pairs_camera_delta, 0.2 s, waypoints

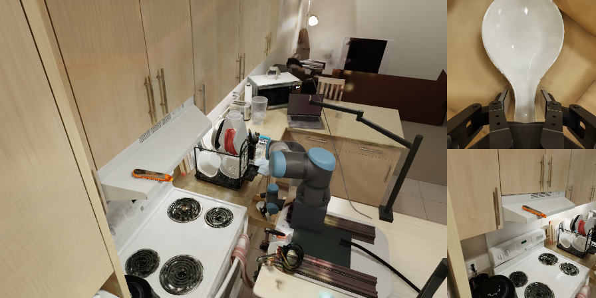R 317 473 2074, -3 75 66, 97 -13 19, 43. Camera 1392, 0 -83 -55

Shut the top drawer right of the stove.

position x=+0 y=-8 z=-6 rotation rx=-0.1 ry=+0.0 rz=+0.0 grip=+1
